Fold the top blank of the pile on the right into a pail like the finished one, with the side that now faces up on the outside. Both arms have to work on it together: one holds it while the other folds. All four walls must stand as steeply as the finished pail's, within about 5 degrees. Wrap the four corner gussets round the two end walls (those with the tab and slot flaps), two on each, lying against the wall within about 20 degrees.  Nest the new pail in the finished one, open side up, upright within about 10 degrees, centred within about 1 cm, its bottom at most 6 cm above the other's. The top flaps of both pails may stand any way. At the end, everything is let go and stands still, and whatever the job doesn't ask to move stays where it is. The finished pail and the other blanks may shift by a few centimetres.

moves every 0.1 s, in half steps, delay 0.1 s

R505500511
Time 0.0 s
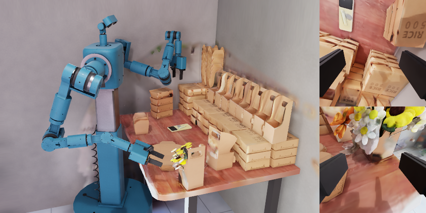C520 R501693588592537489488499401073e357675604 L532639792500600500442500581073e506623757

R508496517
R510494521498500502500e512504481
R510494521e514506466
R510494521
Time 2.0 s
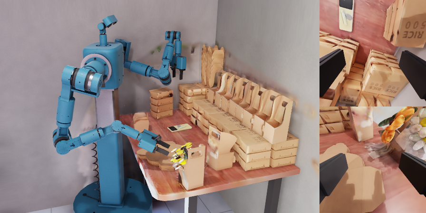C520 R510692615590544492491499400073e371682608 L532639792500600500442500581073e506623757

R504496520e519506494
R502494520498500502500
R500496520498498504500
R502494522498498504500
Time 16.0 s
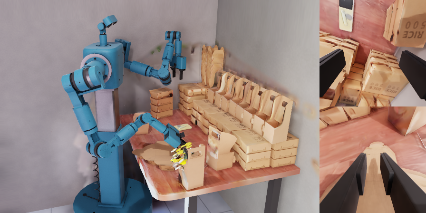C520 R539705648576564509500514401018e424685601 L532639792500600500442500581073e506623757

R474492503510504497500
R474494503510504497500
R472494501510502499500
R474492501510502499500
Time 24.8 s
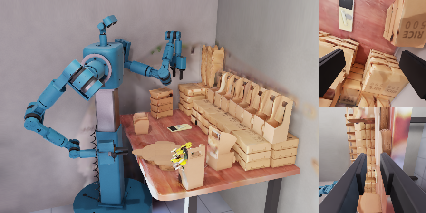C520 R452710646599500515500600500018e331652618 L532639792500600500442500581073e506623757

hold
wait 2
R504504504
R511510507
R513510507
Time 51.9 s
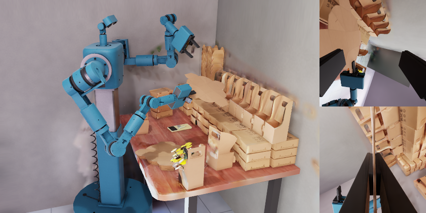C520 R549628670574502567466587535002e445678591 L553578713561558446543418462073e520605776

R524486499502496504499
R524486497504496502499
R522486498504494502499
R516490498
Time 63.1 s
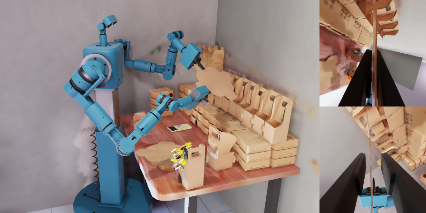C520 R567626656567501574456581539021e458664572 L565603703561557446542418462002e515627777

R505508489
R505508489
R507508489
R505506491
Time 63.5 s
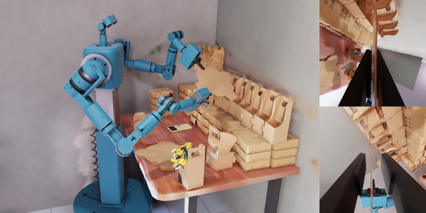C520 R568628654567501574456581539021e457663570 L565603703561557446542418462002e515627777

R505506493
R505506493
R503506494
R503504494
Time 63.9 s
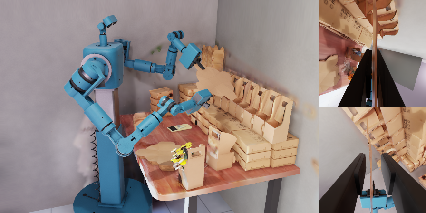C520 R569629652567501574455581539021e457663569 L565603703561557446542418462002e515627777

R503504494
R504504496
R502504496
R502504496
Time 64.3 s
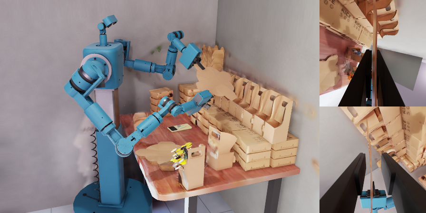C520 R570630651567501574455581539021e457663568 L565603703561557446542418462002e515627777

R502502496
R502502498
R504504498
R502502496
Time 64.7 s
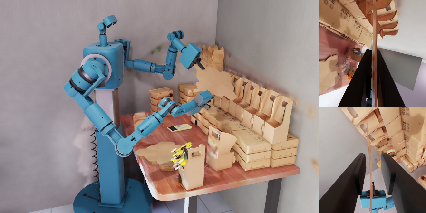C520 R570631651567501574455581539021e457663568 L565603703561557446542418462002e515627777

R502502496
R502502496
R502504496
R504504498
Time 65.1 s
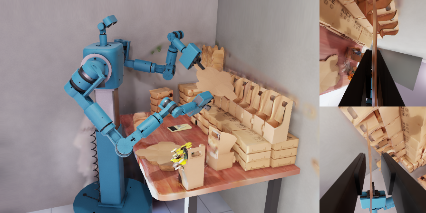C520 R570631650567502574455581538021e457662568 L565603703561557446542418462002e515627777

R504502498
R502502498
hold
hold
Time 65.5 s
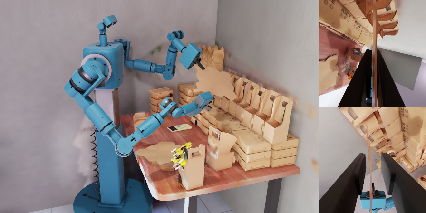C520 R571632650567502574455581538021e457662567 L565603703561557446542418462002e515627777

hold
hold
R500500498500500500480 L500500500528524477499
R500500500500500500480 L500500500555550452499
R492492505500498498492 L502498504540538463499
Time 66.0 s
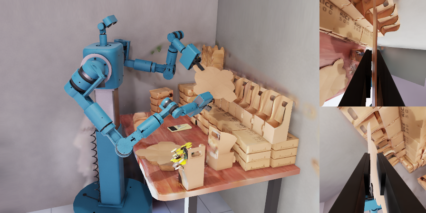C520 R571632649567502574455581538004e457662567 L565603702561558446525421444002e516626779

R485482510500498496500 L504500504522520481499
R483480512500498496500 L502500502520516484499
R483482514 L500500502518516484499
R485482512500498496500 L500498500518518484499
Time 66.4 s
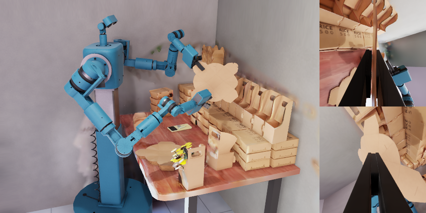C520 R568628651566500575457582538000e457662567 L565603702561558446500432427002e518622785

R487484509 L502500500516516484499
R489486509500498498500 L502500502515512486499
R493492507 L500500502507506493499
R492492505500498498500 L500498500507506493499
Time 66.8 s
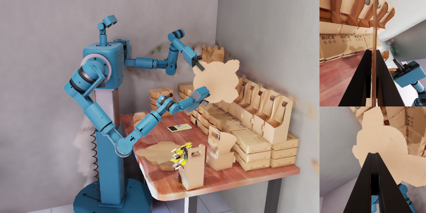C520 R566625652565499576459583537000e457662567 L565603703562558446485441420002e520620788

R491490507 L500500500511510491499
R491490507 L500498502511510491499
R492490505500498498500 L500500502509508493499
R492492505 L500500500507508493499
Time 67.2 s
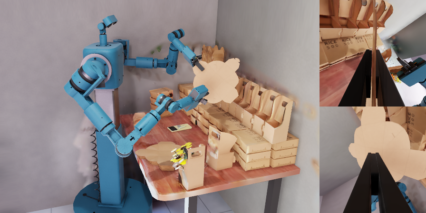C520 R564623653565498576459584536000e457662567 L565603703562558446476449418002e520619789

R492494505 L502500500507508493499
R494492505500498498500 L502500500507506493499
R494494505 L500500502507506493499
R496494504 L500500502506506495499
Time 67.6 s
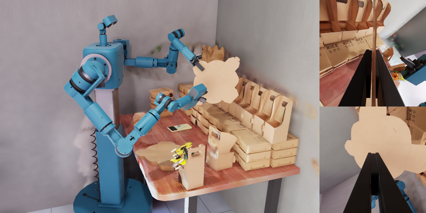C520 R563622655564498577460584536000e457662567 L565603702562557446469455416002e521618790

R496494504 L500500500506504495499
R496496502500500498500 L500500500506504495499
R496496502 L500500500504504498499
R496496502 L500500500504504498499
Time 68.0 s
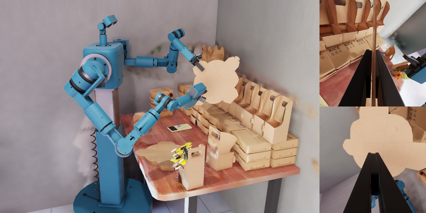C520 R562621655564498577460585535000e457662567 L565603702561558446464459416002e521617791

R496496502 L500500500504502496499
R496498502 L500498502504502496499
R496498502500498498500
R496496502 L500500500504504498499
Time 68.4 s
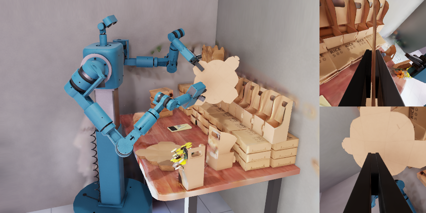C520 R561620656563497577461585535000e457662568 L565603703562558446462462416002e521617792

L500500500504504498499
R498496502 L502500500502502498499
R496496502 L500500500504504496499
R496496502 L500500500504504498499
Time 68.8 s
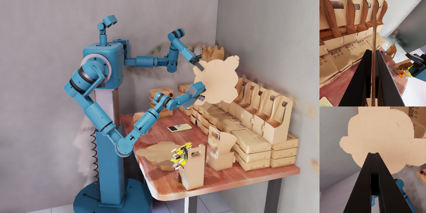C520 R561619656563497578461585535000e457662568 L565603702562557446458465416002e521617792

L502500500504502498499
R498498502
L500500502529528475499
L500500500557552449499
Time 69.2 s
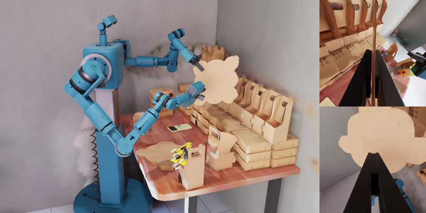C520 R560619657563497578461585535000e457662568 L565603702561558446451474417002e522615793

L502498504533528470499
L500498504504504496499e504486516
Le503492510
hold
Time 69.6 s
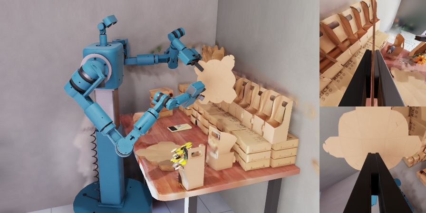C520 R560619657563497578461585535000e457662568 L565603702562557446434500425002e523611798

hold
hold
R507500509
R516500518
R518500520
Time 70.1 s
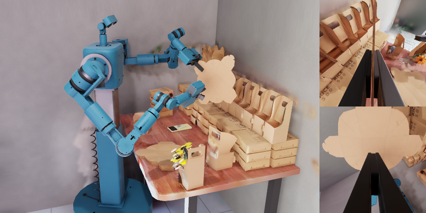C520 R561619658563497578461585535000e458662569 L565603702562557446434500425002e523611798

R516498520
R517498522
R519500522
R511500513
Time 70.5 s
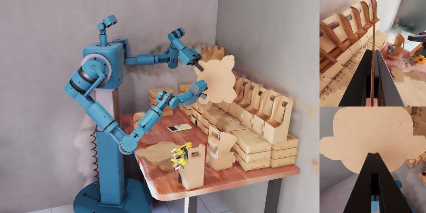C520 R565619663563497578461585535000e462662573 L565603702562557446434500425002e523611798

R511498513500500498500
R516500518
R517498522
R517498522
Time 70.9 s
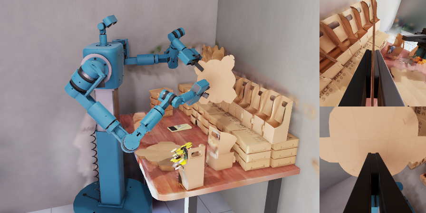C520 R568619666563497578461585535000e464661576 L565603702562557446434500425002e523611798

R516500520
R514500517
R512498515
R511498513
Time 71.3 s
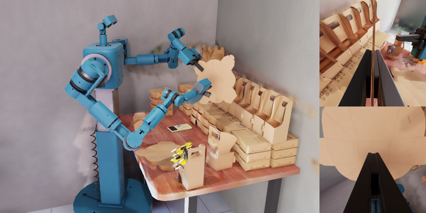C520 R571619670563497578461585535000e467660579 L565603702562557446434500425002e523611798

R511500513
R509500511
R509498511
R509498509
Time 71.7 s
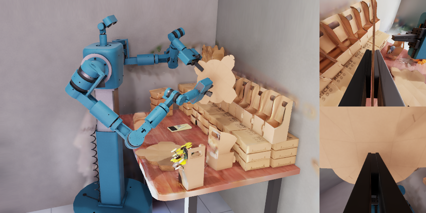C520 R574618673563497578461585535000e469659582 L565603702562557446434500425002e523611798

R507500509e502504514
R505500508e502504514
R505500508
R507500505
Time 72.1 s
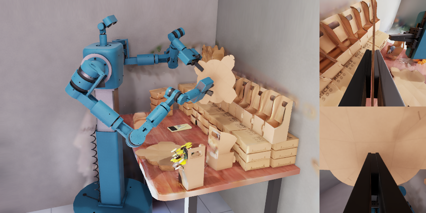C520 R575618675563496578461585535000e470659584 L565603702562557446434500425002e523611798

R505500506
R505500506
R504500504
R502500504
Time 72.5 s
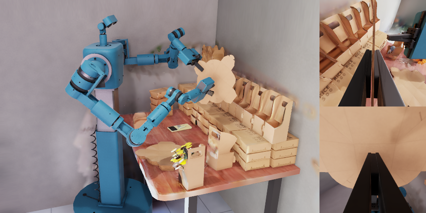C520 R576618675563497578461585535000e471658585 L565603702562557446434500425002e523611798

R502500504502500498500
R504500504
R504500504
R502500504
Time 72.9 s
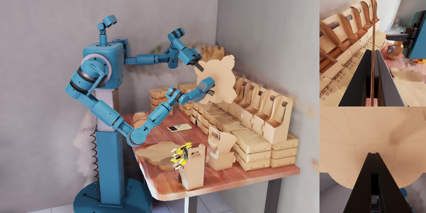C520 R577618676563495578462585536000e471658586 L565603702562557446434500425002e523611798

R502500504
R502500504
R502500504
R502500504
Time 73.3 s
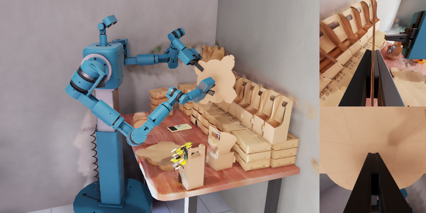C520 R577618677563495578462585536000e472658586 L565603702562557446434500425002e523611798

R504500504
R502498502
R500500500
R500500500
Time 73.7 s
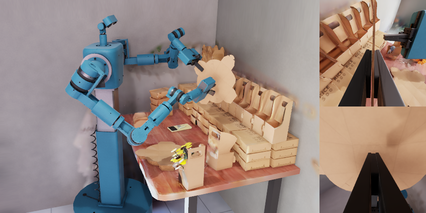C520 R578618678563495578462585536000e472658587 L565603702562557446434500425002e523611798

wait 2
R509502509
R518502518
R519500522
R516502520
R511502513
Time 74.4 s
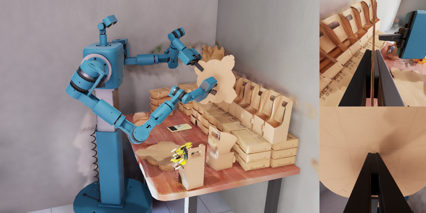C520 R581619681563495578462585536000e474656590 L565603702562557446434500425002e523611798

R512500515
R516498520
R514498519
R512498517
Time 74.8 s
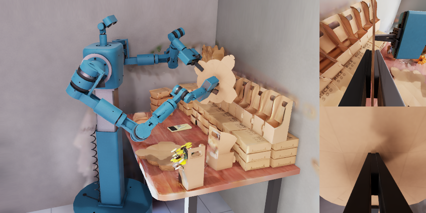C520 R584619685563495578462585536000e477654593 L565603703562557446434500425002e523611798

R510498519e505500526
R508498517e505500524
R508496517
R506494515
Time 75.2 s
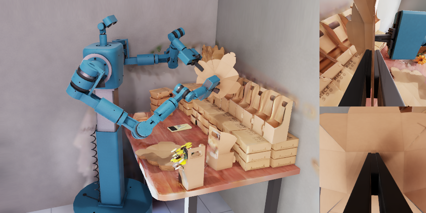C520 R587618688563495578462585536000e478653597 L565603703562557446434500425002e523611798

R504494516
R504496514
R501496512
R501496510
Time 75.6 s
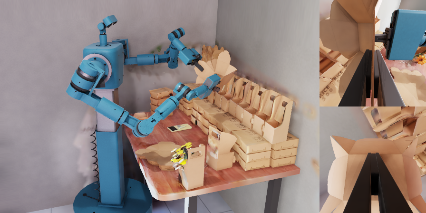C520 R587617691563495578462586536000e480652600 L565603703562557446434500425002e523611798

R501496510
R501496510
R501496510
R501498508
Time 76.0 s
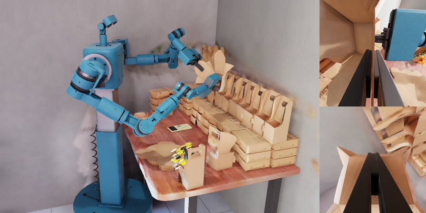C520 R588617693563495578462586536000e480652601 L565603703562557446434500425002e523611798

R501498506
R500498504
R498496504
R498498504
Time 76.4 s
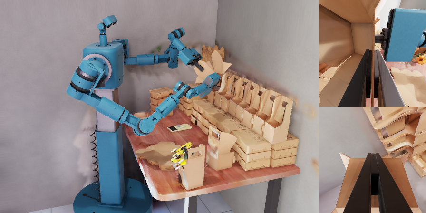C520 R588616694563495578462585536000e480651602 L565603703562557446434500425002e523611798

R499498506
R499498506
R500498504
R500498504
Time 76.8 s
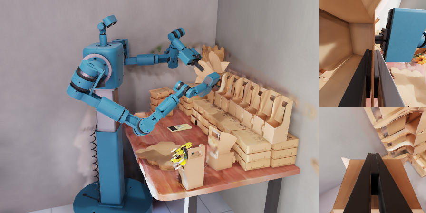C520 R588616695563495578462586536000e481651603 L565603703562557446434500425002e523611798

R498496504
R498498504e501496492
R498498504e503496492
R500498502
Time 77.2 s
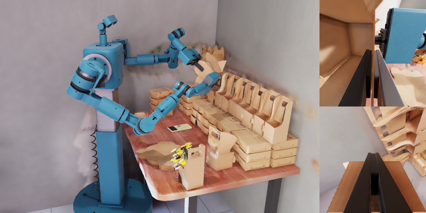C520 R587615697563495578462585536000e481651603 L565603703562557446434500425002e523611798

R500498504
R498498504
hold
hold
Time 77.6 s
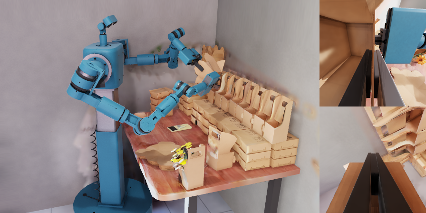C520 R588615697563495578462585536000e481650603 L565603703562557446434500425002e523611798

hold
hold
R500498502
R500498504
R498498504
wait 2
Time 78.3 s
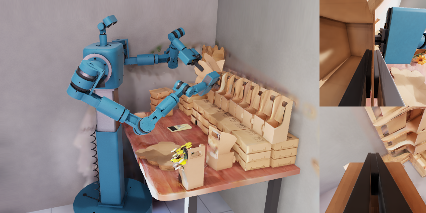C520 R588615698563495578462585536000e481650604 L565603703562557446434500425002e523611798

hold
hold
R497504488
R496508478
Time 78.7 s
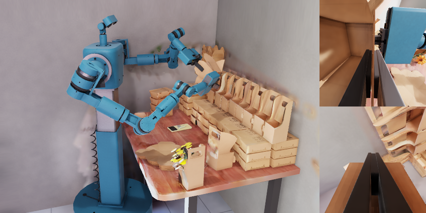C520 R587614698563495578462585536000e481651603 L565603703562557446434500425002e523611798

R496506478
R498508478
R490504479
R484502480
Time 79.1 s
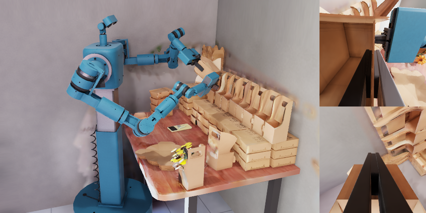C520 R586615694562495578462585536000e480652600 L565603703562557446434500425002e523611798

R484502480
R481502478
R481500478
R484502480
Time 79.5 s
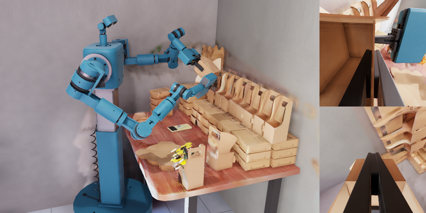C520 R582615690562495578462586536000e477655596 L565603703562557446434500425002e523611798

R484502480
R486500483
R487492491
R483482496498500502500
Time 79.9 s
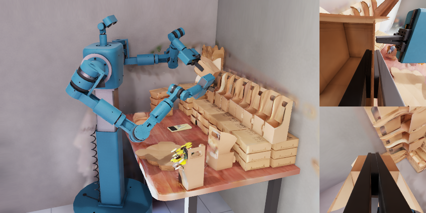C520 R578615686562495578462586536000e475657594 L565603703562557446434500425002e523611798

R482478498496498502500
R484478498496498502500
R484478498496498502500
R484478498496498502500
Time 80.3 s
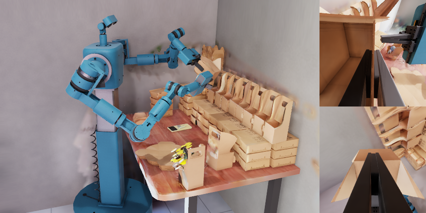C520 R574612686561499579459585533000e475656593 L565603703562557446434500425002e523611798

R486480498496500502500e507496507
R486478500496500502500e507494509
R486478500496498502500
R484476502496498502500
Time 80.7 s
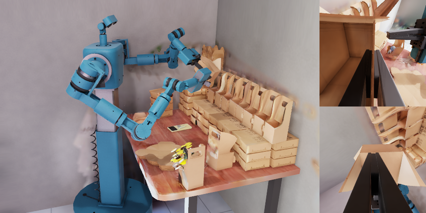C520 R571608684561503579457585530000e477654593 L565603703562557446434500425002e523611798

R484476502494498503500
R486476502494498503500
R486474500e511488511
R484476502496498502500e512490515
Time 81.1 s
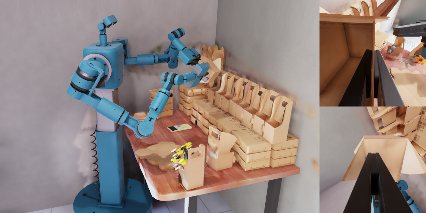C520 R568603685560507580455585526000e480650592 L565603703562557446434500425002e523611798

R488482501
R490480505496500502500
R491478509494498503500
R491472509496498502500
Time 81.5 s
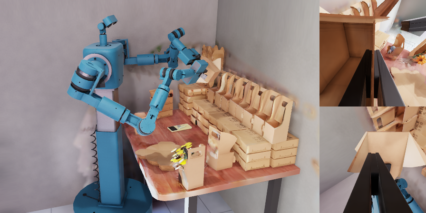C520 R566599685559511580453585523000e483647594 L565603703562557446434500425002e523611798

R493474507496500502500e516480518
R491474511496498502500e517480522
R493480509
R507488507
